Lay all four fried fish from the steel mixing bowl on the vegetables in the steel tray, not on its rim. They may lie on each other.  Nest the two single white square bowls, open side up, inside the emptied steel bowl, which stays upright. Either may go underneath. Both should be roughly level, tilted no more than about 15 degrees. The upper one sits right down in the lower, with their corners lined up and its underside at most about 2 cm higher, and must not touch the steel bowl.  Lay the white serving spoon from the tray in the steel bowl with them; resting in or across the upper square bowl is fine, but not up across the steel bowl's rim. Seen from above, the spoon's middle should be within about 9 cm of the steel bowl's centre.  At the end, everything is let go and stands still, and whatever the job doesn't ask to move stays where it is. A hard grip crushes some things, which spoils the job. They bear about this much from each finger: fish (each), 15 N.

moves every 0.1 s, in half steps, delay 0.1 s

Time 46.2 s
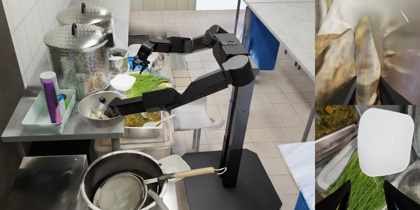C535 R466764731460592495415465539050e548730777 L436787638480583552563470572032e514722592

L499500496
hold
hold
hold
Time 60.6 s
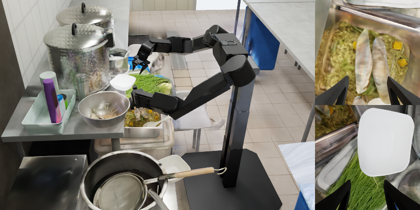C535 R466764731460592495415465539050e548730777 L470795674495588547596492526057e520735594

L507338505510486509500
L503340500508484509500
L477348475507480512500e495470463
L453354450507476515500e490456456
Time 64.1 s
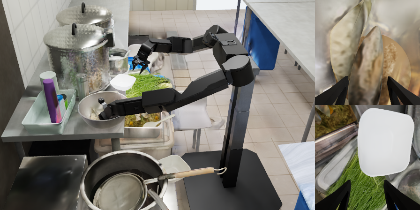C535 R466764731460592495415465539050e548730777 L427787627462584539570499571057e514719588

L499502496
L499502496
L502502496
L502504496
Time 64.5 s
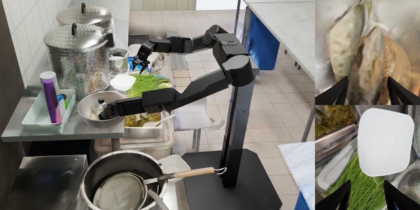C535 R466764731460592495415465539050e548730777 L427787627461584538570500571057e514719588

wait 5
L503500503
L504498505
L507500512
L509502508
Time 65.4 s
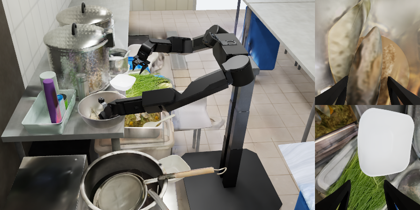C535 R466764731460592495415465539050e548730777 L427787627462585537570501571057e514719588

L511502507
L510500509
L508500509
L508500509
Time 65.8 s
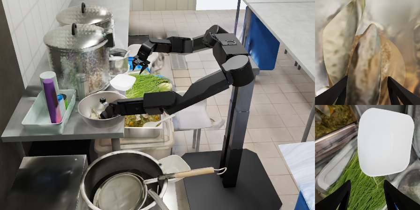C535 R466764731460592495415465539050e548730777 L429788629462585536570501571057e515722585

L504498505
L500494503
L497492500
L497492500
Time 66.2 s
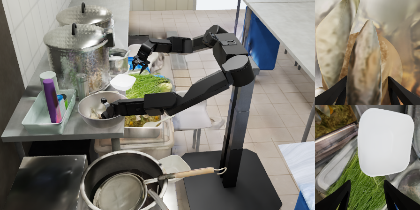C535 R466764731460592495415465539050e548730777 L430789629462585536571501571057e516723585

L497492500
L497492500
L497494500
L497496500
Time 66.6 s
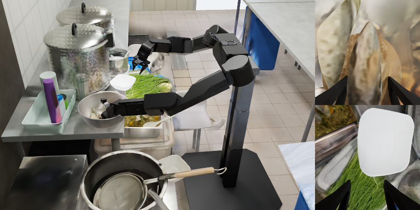C535 R466764731460592495415465539050e548730777 L430788629462585537570500571057e516723585

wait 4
L497500497500500500495
L496502495500500500495
L496504495500498500494
L496506495499498498494
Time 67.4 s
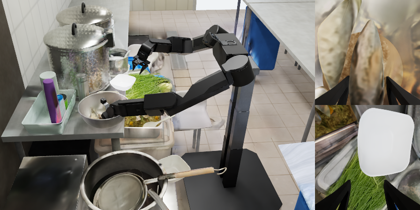C535 R466764731460592495415465539050e548730777 L430789629462584538570499571052e516723585

L496508495499500498494
L495508491
L497508497
L500508497
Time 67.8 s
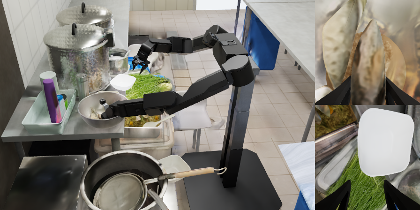C535 R466764731460592495415465539050e548730777 L429789628462584539570498572045e515722586

L502508499
L502508499
L502506499
L502506499
L500504500
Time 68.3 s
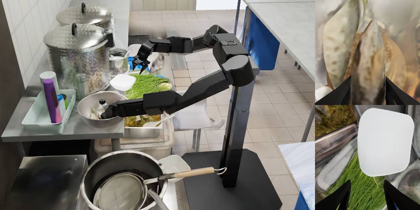C535 R466764731460592495415465539050e548730777 L429789628462584539570499572045e515721586

hold
hold
hold
hold
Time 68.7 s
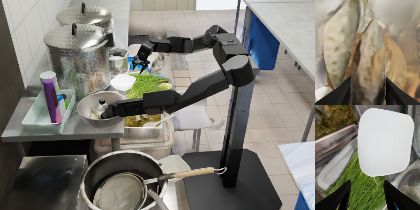C535 R466764731460592495415465539050e548730777 L428789627462584538570499572045e515721587

L500500500500500500495
L500498500500500500495
hold
hold
hold
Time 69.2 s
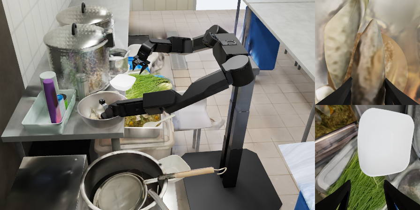C535 R466764731460592495415465539050e548730777 L428789627462584538569499572041e515721587

hold
L498498501500500500504
hold
L500500500500500500496
L501502502500500500494
L500498500500500500495
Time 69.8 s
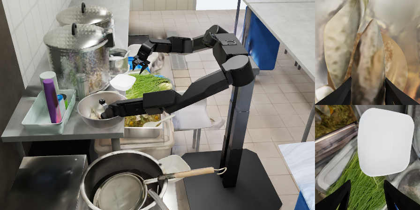C535 R466764731460592495415465539050e548730777 L428789627462584538570499572041e515721587

hold
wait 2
L500494500
L498486501
L497478505
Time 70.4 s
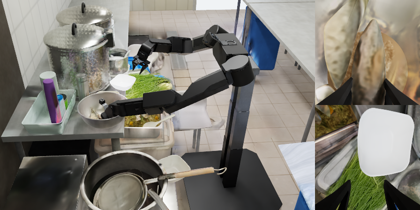C535 R466764731460592495415465539050e548730777 L429789627462585537570500572040e515721587

L495476507
L496482501
L495488497
L496492495
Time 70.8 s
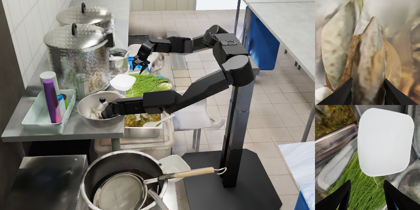C535 R466764731460592495415465539050e548730777 L429787629463585537570500571040e515721586

L496492495
L497492497
L496492498
L497496497
hold
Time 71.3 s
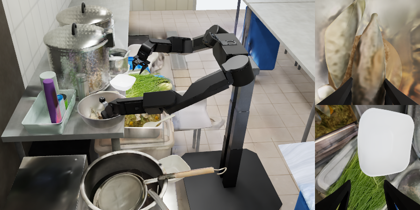C535 R466764731460592495415465539050e548730777 L429786628463585537570499571040e515721585

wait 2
L496480498
L494458499
L491432502
L488412507502504506500
L489394512501506507500
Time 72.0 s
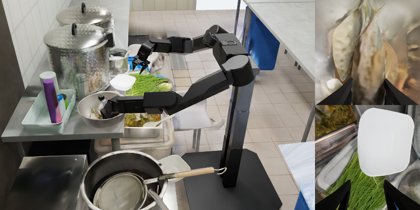C535 R466764731460592495415465539050e548730777 L429780627464586537569498572040e516720582

L493384511501506507500
L505372525499514511500
L513366534496520514500
L543406576496526517500
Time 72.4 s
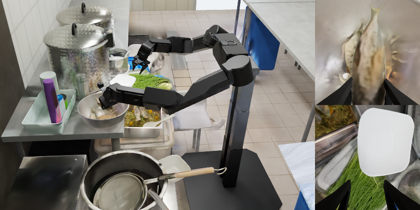C535 R466764731460592495415465539050e548730777 L429759628464586537572500569040e516716576

L567446608497526518500e512540498
L592484629494530515500e513560513
L600512633498530510500
L597512635495532512500
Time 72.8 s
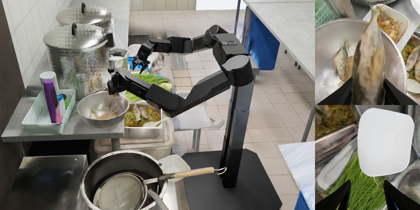C535 R466764731460592495415465539050e548730777 L441749643461583540580510559040e518719574

L595510639493532514500
L591540625493532514500
L584572607493534514500
L569620570494530508500
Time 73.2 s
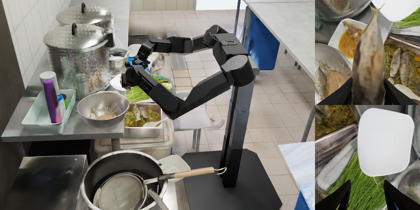C535 R466764731460592495415465539050e548730777 L456753666460581543588521542040e519727580

L550636547494526508500
L533642524491522508500
L523644515491520505500
L509630508493512501500
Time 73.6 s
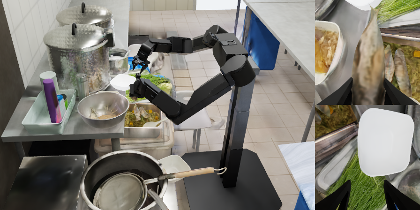C535 R466764731460592495415465539050e548730777 L463778673461579548592531524040e522736584

L495616504493506498500e508528538
L490590503494504499500
L490576503
L496556501
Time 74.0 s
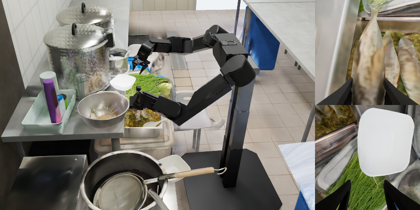C535 R466764731460592495415465539050e548730777 L462797673462579548593532520040e523740589

L503548503
L509530511499502498517
L512518514499502498517
L510508515499504498510
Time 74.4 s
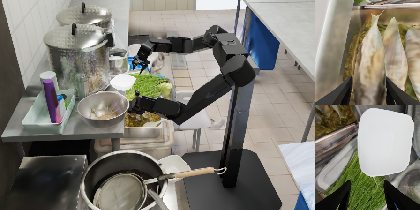C535 R466764731460592495415465539050e548730777 L460804672462580547593532520050e523741591

L510506515
L509506514
L509504514
L506504510
